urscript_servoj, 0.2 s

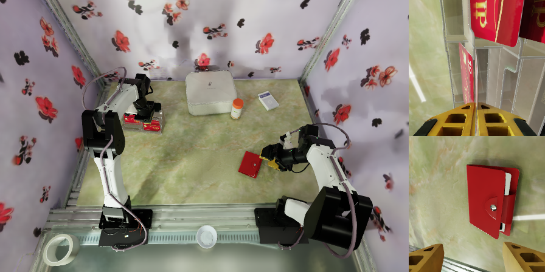R joints -16 68 42 -58 -37 10, 207 -258 103, 23 56 -79, -33 -72 -61, 49. L joints -8 123 103 -66 1 -88, 429 252 74, 7 -2 -100, 99 -14 7, 1. Camera -113 -2 851, 50 -1 -86, -1 -100 0
servoj([-0.2709, 1.1891, 0.7251, -1.0138, -0.6528, 0.1727]) # right
rq_move(121) # right
servoj([-0.1314, 2.1487, 1.8027, -1.1518, 0.0166, -1.5392]) # left
rq_move(253) # left

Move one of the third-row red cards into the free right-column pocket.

rq_move(119) # right
servoj([-0.1315, 2.1487, 1.8020, -1.1504, 0.0164, -1.5392]) # left
rq_move(255) # left
